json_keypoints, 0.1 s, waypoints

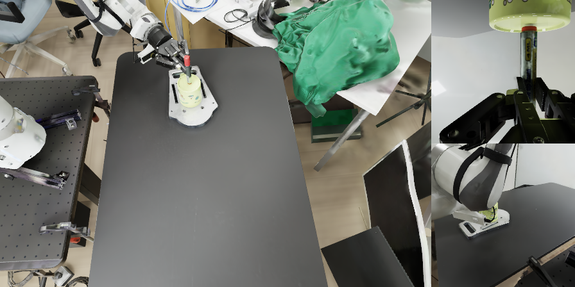R 525 218 185, 63 -74 -25, 76 65 1, 17. Camera 582 -455 927, 3 46 -89, 100 -6 0
{"arm": {"points": [449.7, 306.7, 215.5, 510.6, 206.2, 185.2, 538.9, 230.1, 185.4]}}

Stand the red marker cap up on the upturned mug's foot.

{"arm": {"points": [448.2, 306.7, 214.8, 497.3, 196.4, 183.5, 549.0, 240.0, 184.0]}}
